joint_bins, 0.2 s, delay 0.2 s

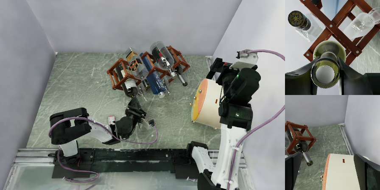R joints -13 49 77 -35 0 0, 262 -365 422, 97 -22 -11, -22 -98 -1, 87. L joints -72 99 31 65 -46 91, 254 -6 162, 90 -43 -4, -2 6 -100, 27. Camera -191 -10 947, 52 -4 -85, 0 -100 4

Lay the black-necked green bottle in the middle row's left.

128 128 128 128 128 128 255 128 129 128 124 126 129 0
